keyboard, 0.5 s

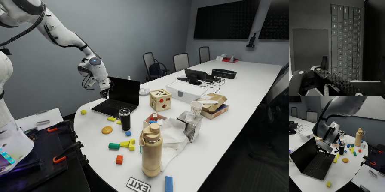R -291 438 920, 1 88 48, 41 -44 80, 88. Camera 585, -1 44 90, 100 1 0

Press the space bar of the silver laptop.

-
